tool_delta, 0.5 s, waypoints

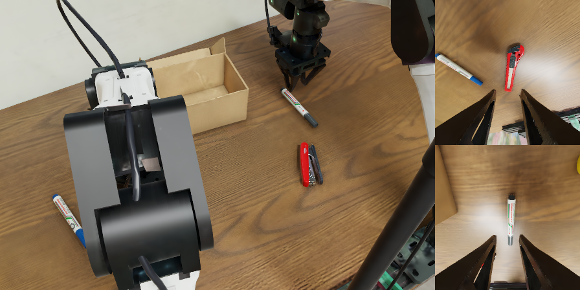R 180 620 707, 1 100 -2, 88 0 48, 37. L -135 597 383, -8 100 -6, 99 7 -16, 41. Camera 694, 0 76 65, 100 0 0

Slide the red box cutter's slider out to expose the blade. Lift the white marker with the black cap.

R507504499501501501499 L517500506495487508499
